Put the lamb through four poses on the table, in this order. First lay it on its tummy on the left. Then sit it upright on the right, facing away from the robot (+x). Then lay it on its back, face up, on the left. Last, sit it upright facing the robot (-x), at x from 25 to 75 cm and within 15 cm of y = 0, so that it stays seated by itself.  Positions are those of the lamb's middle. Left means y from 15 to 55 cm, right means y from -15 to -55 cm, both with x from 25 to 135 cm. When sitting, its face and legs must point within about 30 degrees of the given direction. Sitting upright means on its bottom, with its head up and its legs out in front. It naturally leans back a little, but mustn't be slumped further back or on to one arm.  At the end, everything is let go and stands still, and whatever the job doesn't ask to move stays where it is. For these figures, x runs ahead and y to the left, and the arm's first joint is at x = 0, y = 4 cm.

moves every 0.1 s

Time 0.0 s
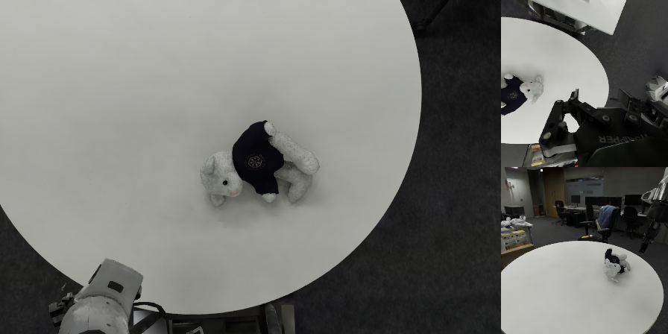C583 R430725224472595514407476471088e476647100

R506505513501505496493
R513510526502509493493
R518514535503512490494
R522517542503515488500
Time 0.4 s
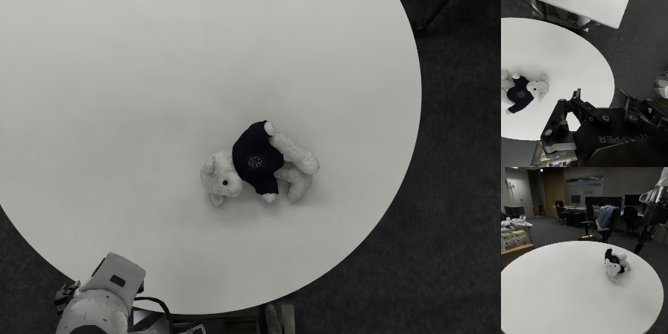C583 R433727230477596518404481478080e473645103

R523517546503516487500
R522515545502515487500
R522515547502516487500
R523515548502516487500
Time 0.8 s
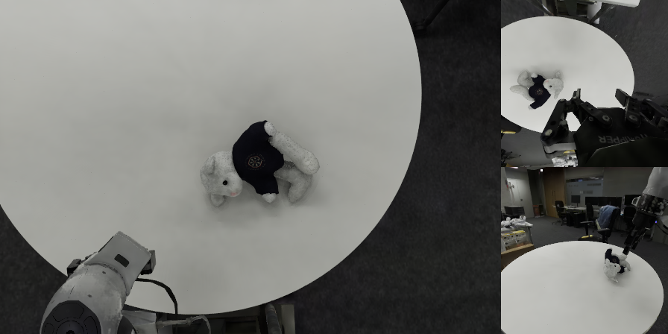C583 R439732241492597523400494492080e465640112

R521514546503515488500
R521514546503515488500
R522515546503516488500
R520513543503515488500
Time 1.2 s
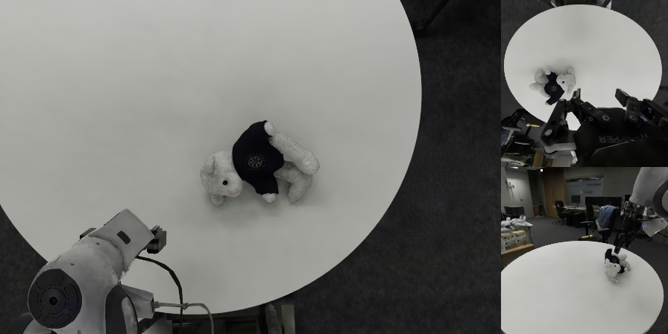C583 R445736251506597525400505506080e459636123

R520514544503516488500
R521515546504516488500
R519514542503515490500
R519515543504515490500
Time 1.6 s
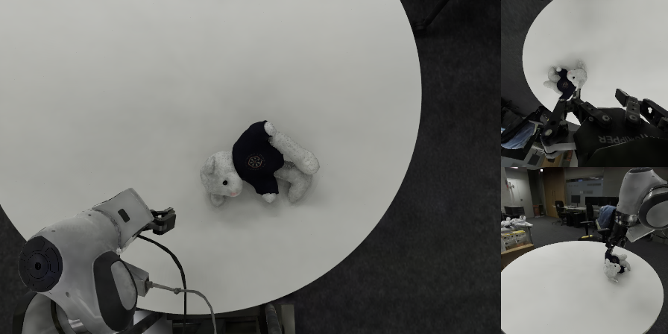C583 R453741262524594526404519523080e454634138

R521516544504516489500
R518514539504514490500
R519515539503516490500
R522516540503518488500
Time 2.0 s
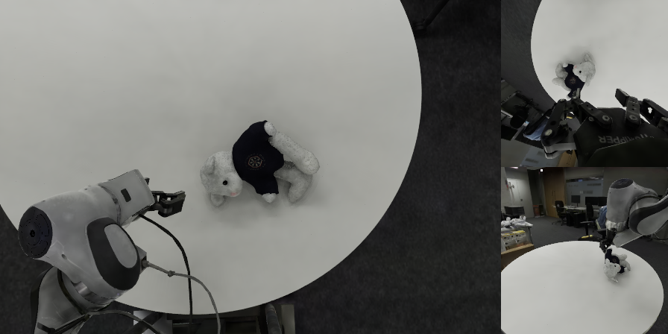C583 R458746271536590525410526536080e455634151

R519512535502515490500
R520515537503516490500
R523516538503518488500
R519513532503515490500
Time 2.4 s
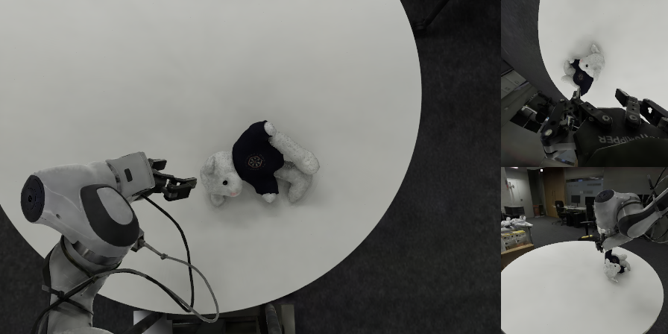C583 R465750280551584521421536550080e460637166

R519516534503516489500
R521517535504518488500
R516512528503514490500
R518515530504516489500
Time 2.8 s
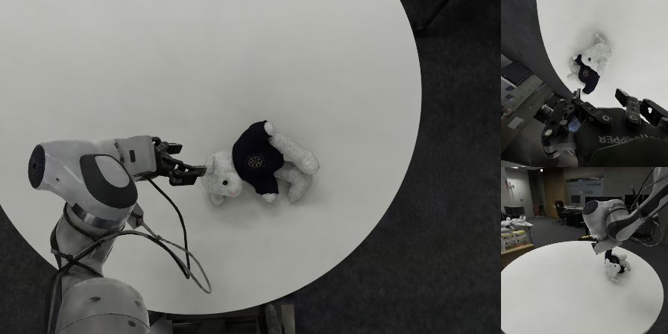C583 R471755287562577514434542563080e464643181

R523517531504518486500
R528519533505521484500
R528523534505522483500
R529525534505522483500
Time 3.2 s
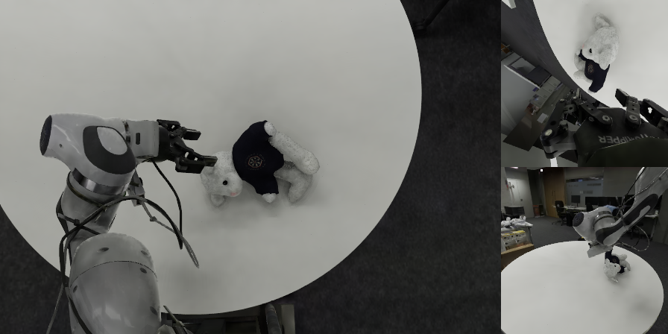C583 R480760295575566503456547576080e465654197

R530525533505523482500
R530524532505523482500
R530522530505523482500
R520515524504517487500
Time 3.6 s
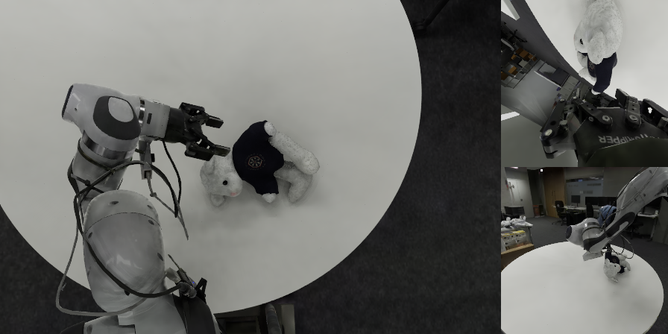C583 R489768301584553487482549585080e462670211

R518513522503515488500
R517510519503514488500
R517508518503514488500
R512506514503511491500
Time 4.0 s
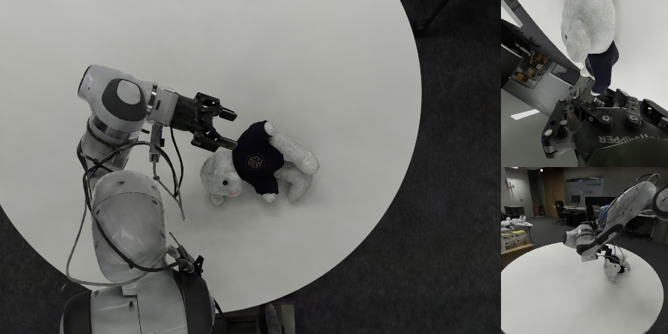C583 R495772305587544477498548588080e459685218

R509506513503509492500
R508504511502509492500
R508502510502508493500
R507502509502507493500
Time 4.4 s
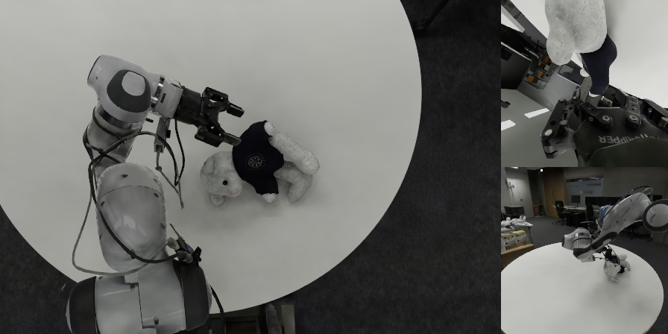C583 R498775307587539471508546588080e457696222

R506502508501507494500
R506502507501507494500
R506502507501506495500
R505501506500505496500
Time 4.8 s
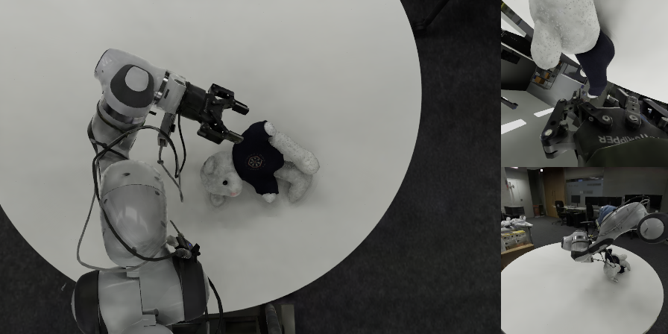C583 R500776309587536467516543589080e455705223

R503499505499503497500
R501497504
R500495503
R499493502
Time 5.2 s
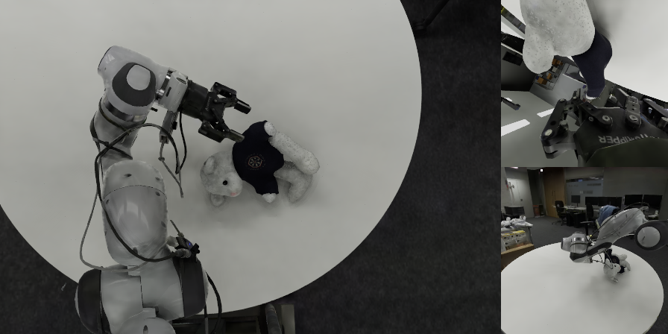C583 R500777310587535465518542589080e454711224

R500493501
R500494500
R500497500
hold
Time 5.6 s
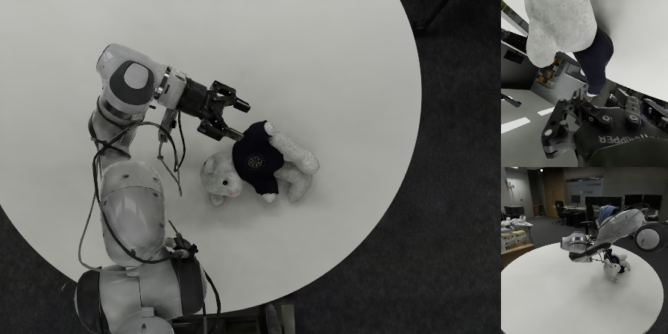C583 R500776310587534465519544588080e453712224

hold
hold
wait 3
R509503496
R516506493
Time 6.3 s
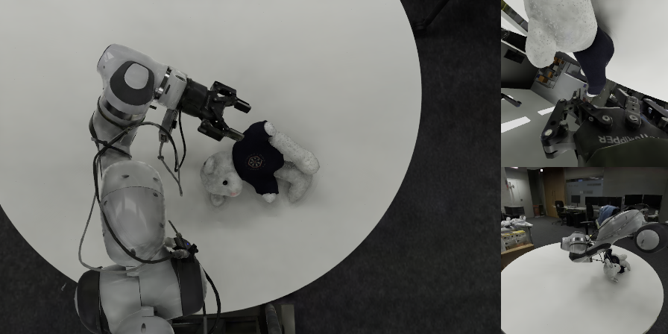C583 R500776310587534465519544588080e453713224

R520508490
R518507492
R516505493503499501500
R513503494504499501500
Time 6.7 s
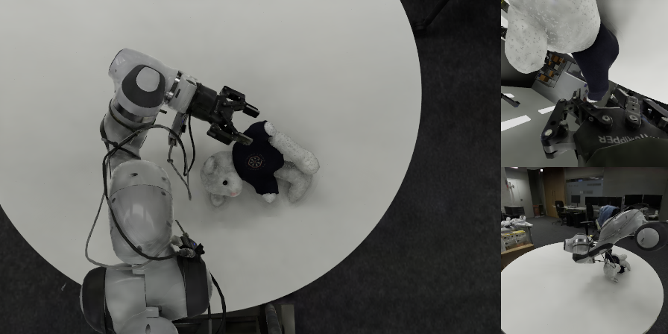C583 R506779308587532463520546587080e456711224

R511502494504499501500
R511501494503499501500
R510502494503499501500
R510503494503499501500
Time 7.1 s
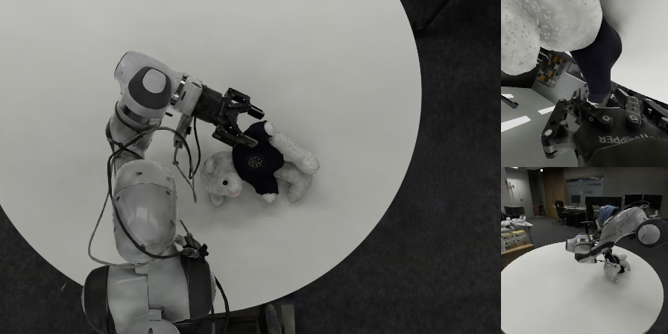C583 R509779307587532463520545587080e458709224

R510503494503499502500
R508502494503499502500
R506501495503499502500
R503500496503499501500
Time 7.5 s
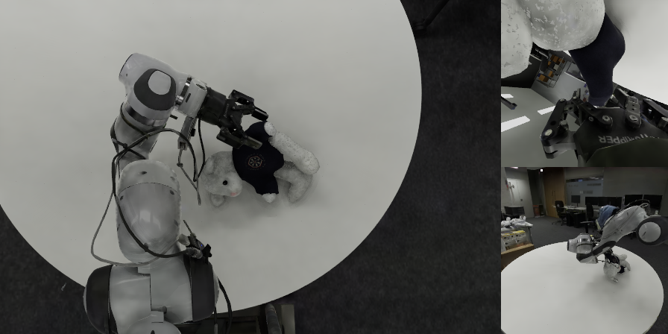C583 R511780306587532463520546587080e459707224

R502500497503499501500
R501500498503499501500
R501500498503499501500
R501500496
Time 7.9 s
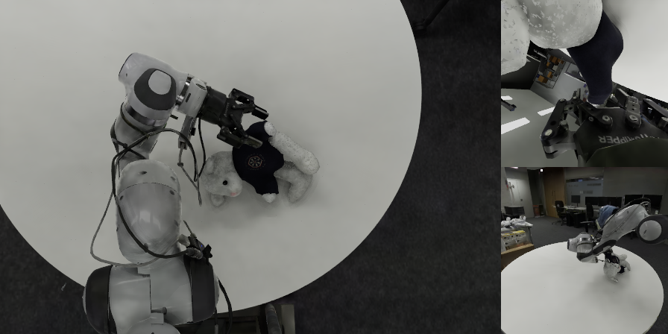C583 R511780306587533465519544588080e459706224

R501502494
R500506493
R499508493
R498508495
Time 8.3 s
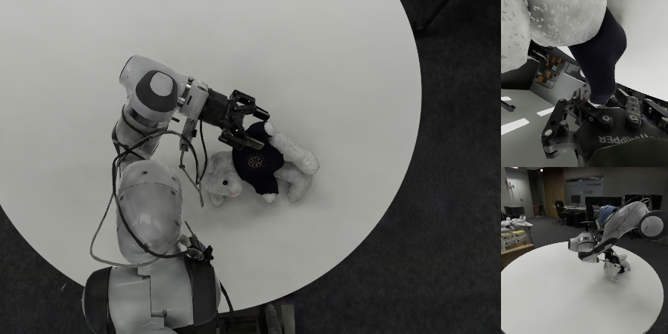C583 R512779305588533466518543588080e460702223

R497505498
R498502500
R498500502
R499500502
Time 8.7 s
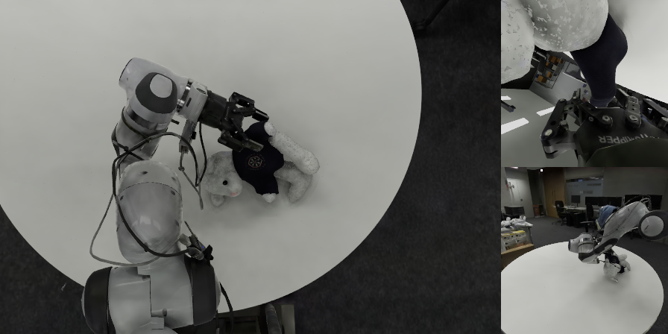C583 R511780305588533466518543588080e460702223

hold
hold
hold
hold
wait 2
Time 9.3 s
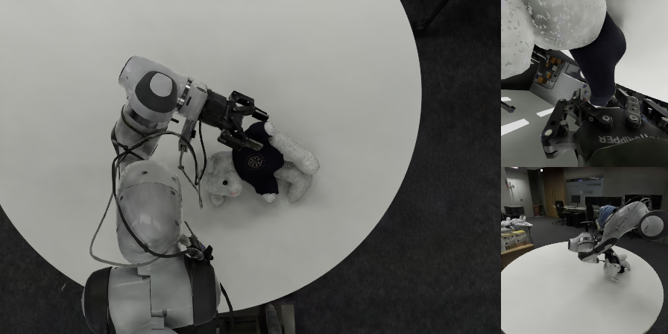C583 R511780305587534465518543588080e460702223

hold
hold
R500502500500501500460
R500501500500501500460
R500500500499500500460
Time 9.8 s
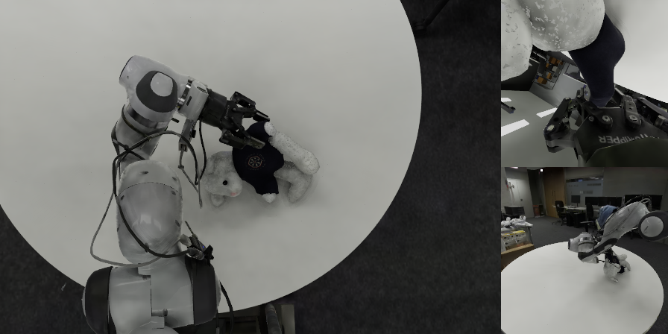C583 R511780305587534465518543588062e460703223

R500499499499500500460
R500499499499500500460
R500499499500500500460
R500499499500500500460
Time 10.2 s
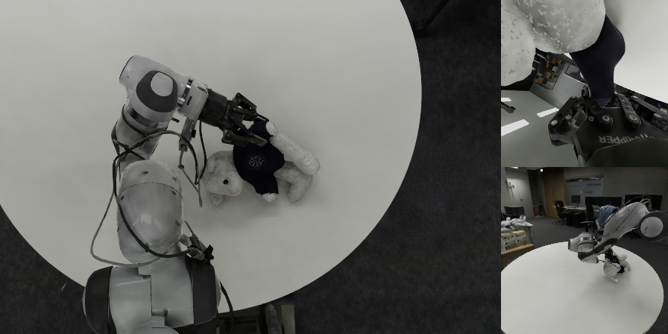C583 R511780305587534465518543588049e460703223

R500499499500500500460
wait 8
R491482498500497506490
R482465498501494513490
R472458497501490519490
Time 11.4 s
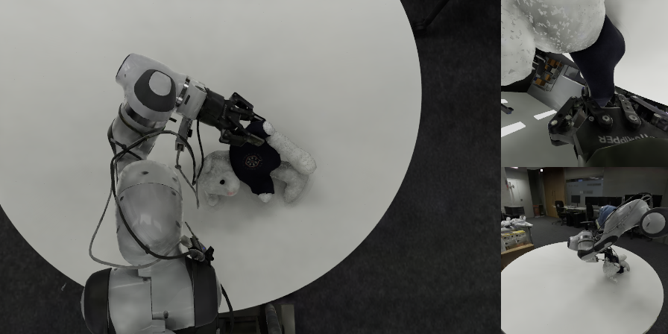C583 R508778306585540466514544589049e461697222

R468454496502488523490
R467459492502487525490
R469467488503486525490
R470475487503487525490
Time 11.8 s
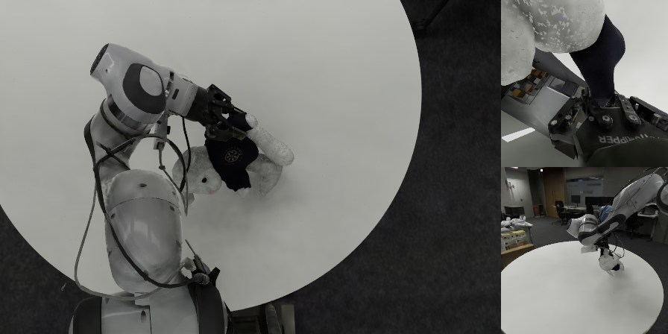C583 R496767307575562477493542591049e465677215

R471479486503487524490
R471482486503488524490
R471484488504488524490
R470485489505489525490
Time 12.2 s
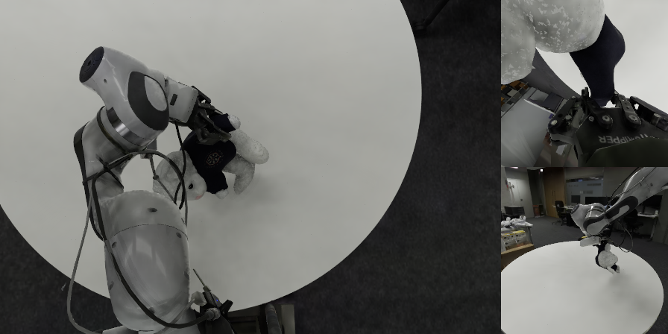C583 R486762305558580486473535590049e469663205

R470486490506490525490
R470488490506490525490
R471489490507491524490
R471492491508491524490
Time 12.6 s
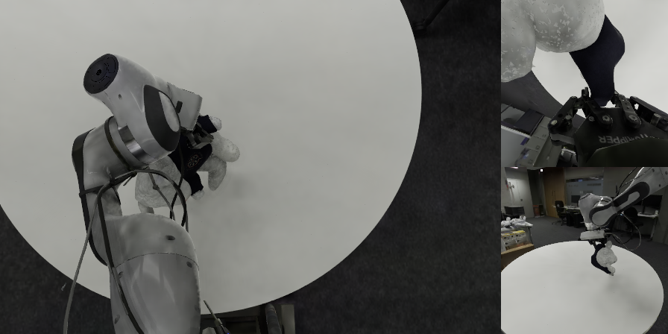C583 R476760304538592494459522589049e473656198

R471493492508492524490
R471495492509492524490
R471497493510492524490
R471499493511493524490
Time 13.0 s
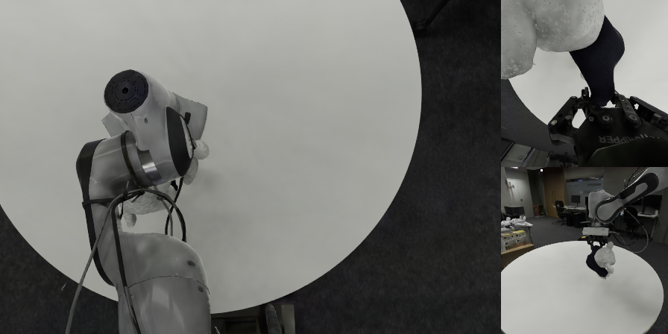C583 R463760303508600504448501585048e476650190

R472500493511493523490
R473502494512494523490
R473503495512494522490
R474505496513494522490
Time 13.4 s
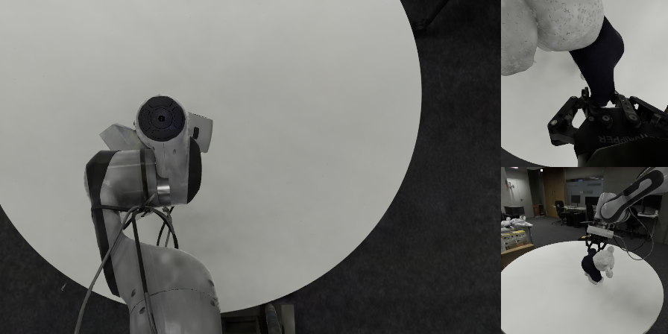C583 R454761301484598512444481581048e478648186

R475506496513494522490
R475508498514494522490
R474510500514495522490
R473513503515495523490
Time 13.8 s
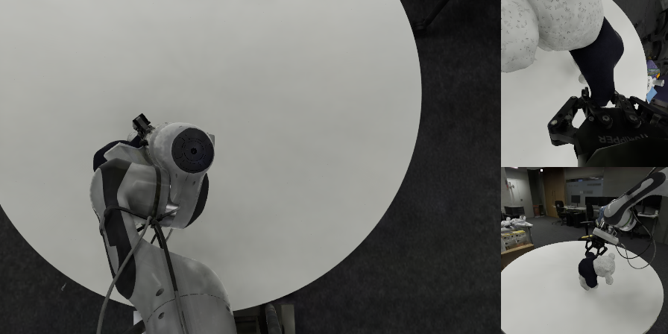C583 R442764298459588522446457572048e486649184

R472515505515495523490
R472516507515494524490
R472516508515494525490
R471517510516494526490
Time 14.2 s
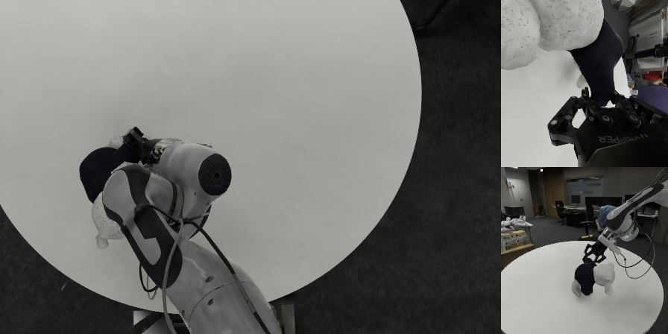C583 R433770296439575527450437560048e501659187

R470518511516495527490
R469519512516495528490
R469519512516495528490
R469520512516494528490
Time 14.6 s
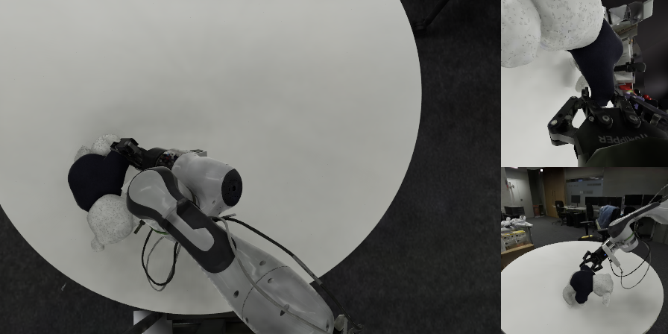C583 R423776294422555529461420545048e519680191

R472520514515495526490
R480515515512497521490
R485516514509498517490
R490516512506499513490
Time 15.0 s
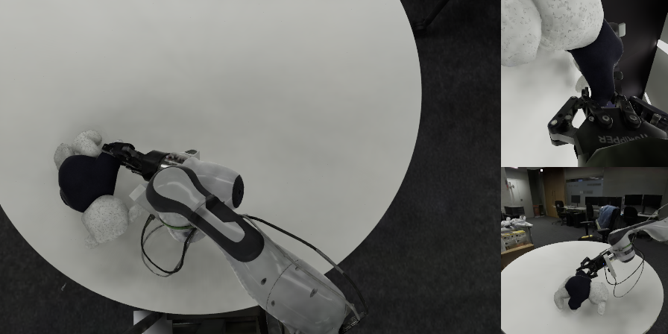C583 R416781295412537530473410534048e527702192

R493517509505499510490
R495519507503499507490
R497520504502498506490
R498520503502498505490
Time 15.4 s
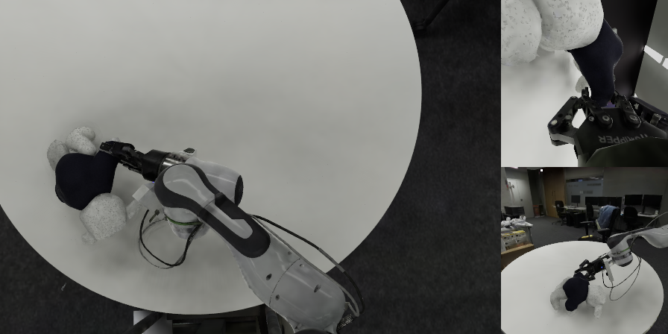C583 R414783297409528530481406528048e528713192

R498520502501498504490
R498520502501499503490e496516505
R497520501501499503490e494513506
R497519501
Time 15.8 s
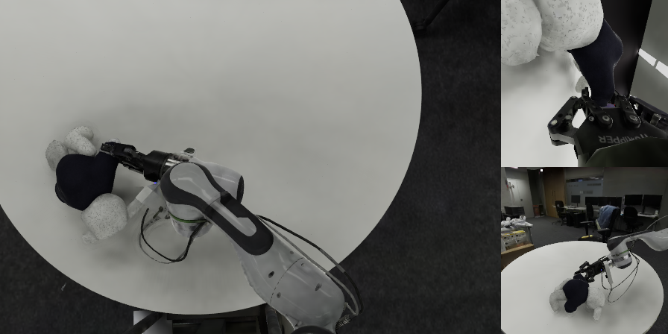C583 R413785297407523530484405525048e528717192

R498517502
R498515502
R499513502
R499513501
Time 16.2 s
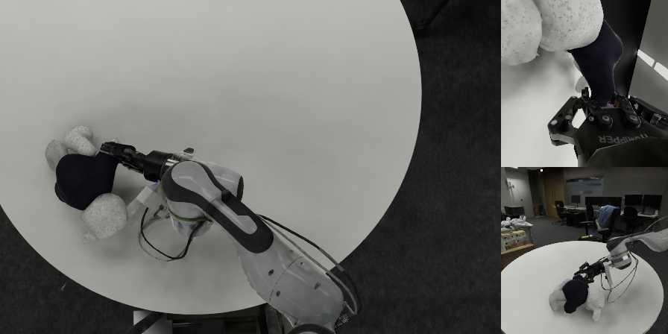C583 R413786297407523530484404524048e528718193

R500513501
R500512501
R499508501
R499505501
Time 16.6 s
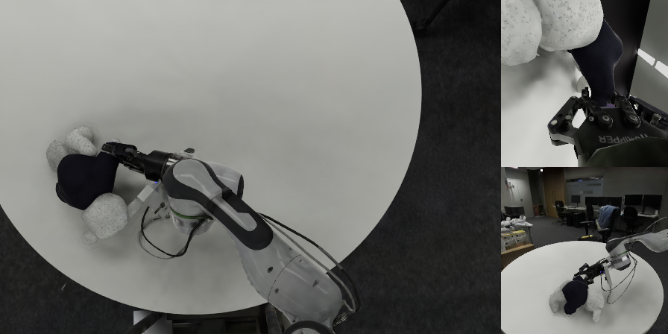C583 R412789297407522529485405526048e527719194

R500503500
R500503499
R501502499
R501502499
R501502499
R501502499
R501502499500499500540
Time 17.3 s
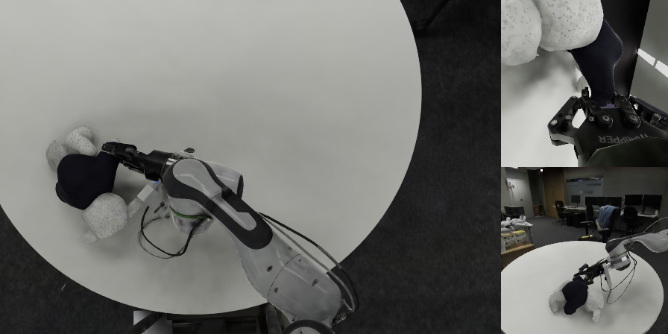C583 R412789298407522529485405526048e527719194

R501501499500499500540
R501501499500499500540
R500500499500500500532
R499498500500500500522
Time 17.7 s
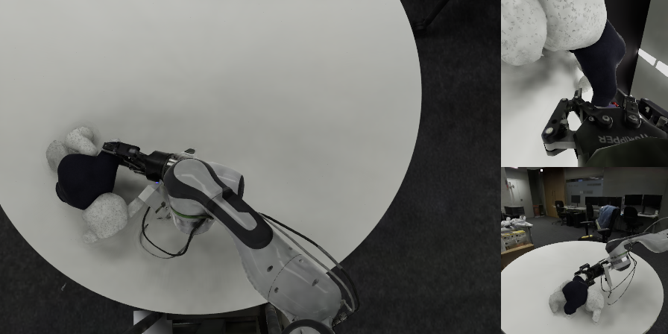C583 R413790297407523529485405526080e527719194

R499497501500500500512
R499497501
R499497501
R500497501
R500497501
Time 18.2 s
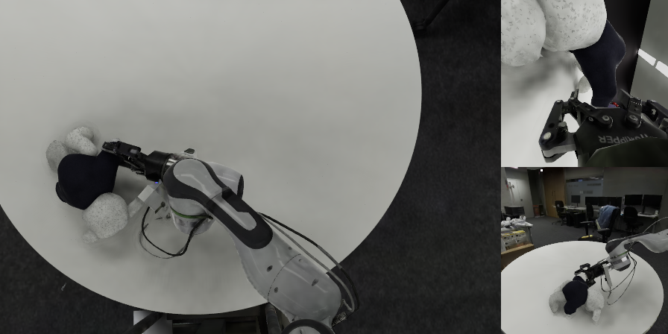C583 R412790297407523529485405526088e527719194

R500497501
hold
hold
hold
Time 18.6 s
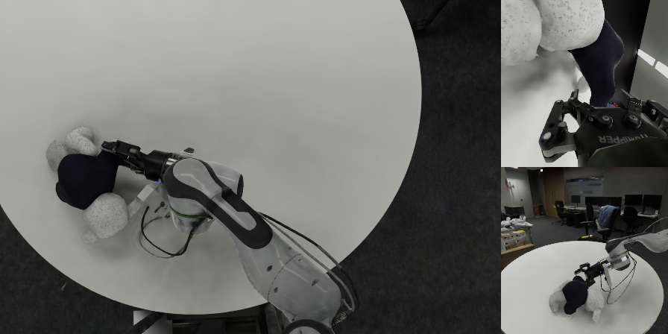C583 R412789297407522529485405526088e527719194

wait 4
R499500498499494501500
R498499497497488502500
R497500496496482503500
R498504496496479502500
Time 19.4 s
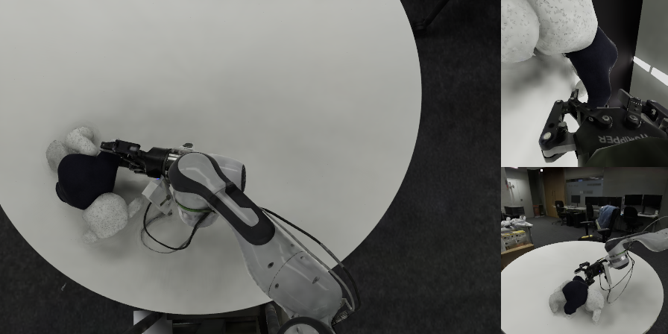C583 R411787296403518518487404526088e525718196

R498507497496478502500e472486530
R498509497496478501500e467491532
R499509500497484500500
R499507502498491499500
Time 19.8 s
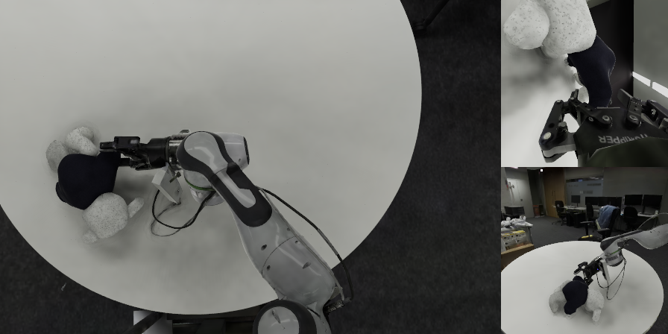C583 R411787295401515500485404526088e519717202

R500506501498496499500
R501507498498498499500
R503507496
R503507496
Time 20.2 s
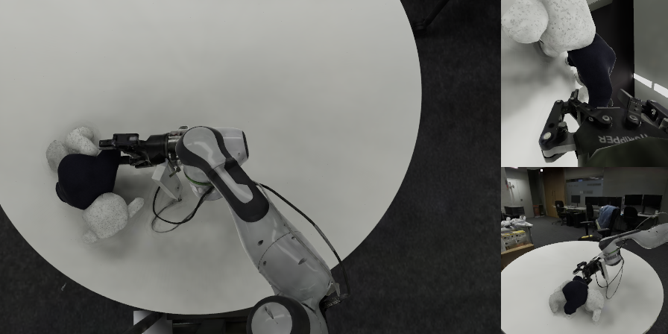C583 R410788296401516497484405526088e517717204

R502505497
R500503498
hold
R498499500
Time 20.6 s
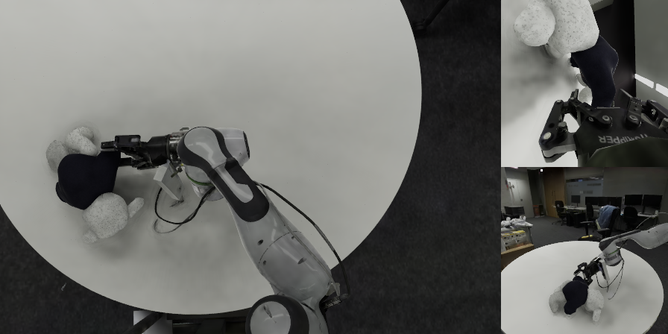C583 R411789295401516496483405527088e517716204

hold
hold
hold
hold
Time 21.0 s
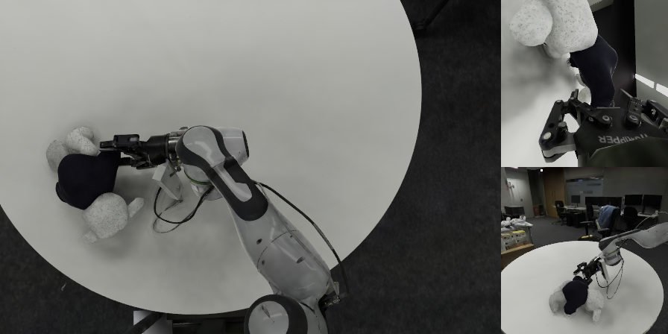C583 R411789295401516496483405527088e517716204

hold
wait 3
R500500500501500500460
R500500500501500500460
R500500500501500500460
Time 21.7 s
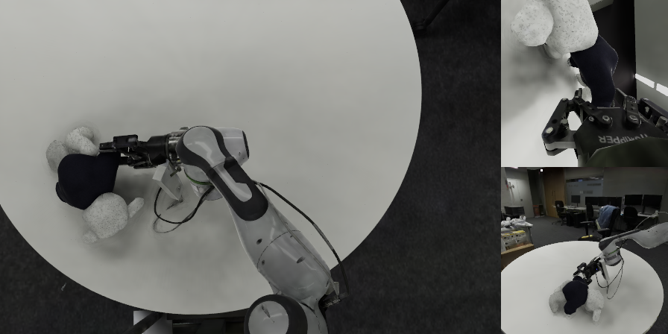C583 R411789295401517496483405527069e517716204

R500500500501500500460
R500500500501500500460
R500500500501500500460
R500500500501500500460
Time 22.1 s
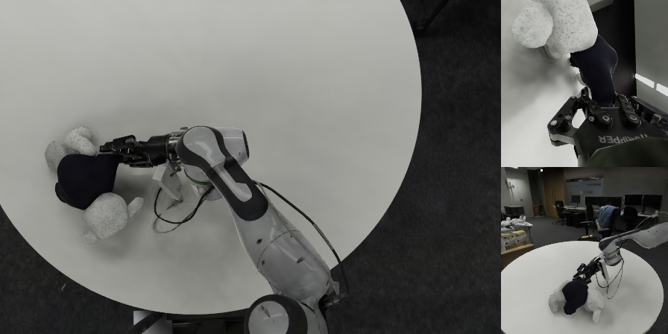C583 R411789295401517496483405527050e517716204

R500500500501500500460
R500500500501500500460
hold
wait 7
R507481499502498494490
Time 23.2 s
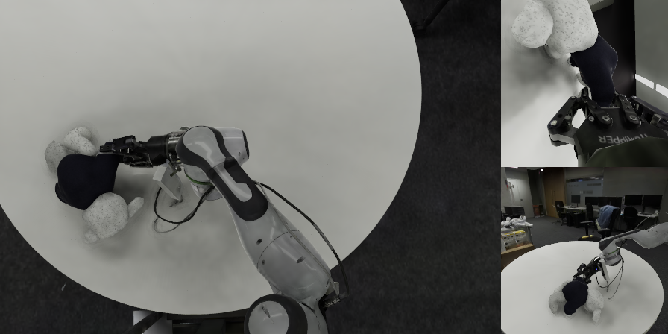C583 R411789295401517496483405526050e517714204

R514462498504496488490
R523453497506494481490
R528449494505493476490
R530454490504493472490
